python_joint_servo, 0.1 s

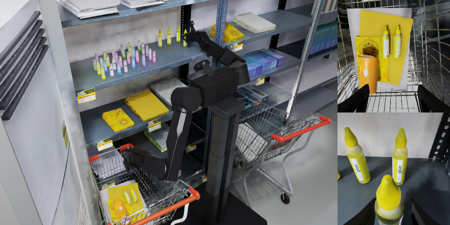R joints -66 48 40 -100 -50 -36 59, 588 -339 462, 95 -5 -30, -6 -100 1, 41. L joints -25 -37 8 95 30 -17 -60, 221 417 -87, 22 -1 -97, -26 -97 -5, 59. Camera -904 1084 1214, 63 -53 -56, -65 -76 0
right.servo_j([-1.152, 0.840, 0.707, -1.749, -0.865, -0.625, 1.038])
right.gripper.move(0.041)
left.servo_j([-0.431, -0.645, 0.134, 1.654, 0.532, -0.290, -1.042])
left.gripper.move(0.059)

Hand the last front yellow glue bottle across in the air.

right.servo_j([-1.152, 0.828, 0.707, -1.742, -0.867, -0.625, 1.034])
right.gripper.move(0.000)
left.servo_j([-0.526, -0.701, 0.266, 1.832, 0.668, -0.318, -1.077])
left.gripper.move(0.060)
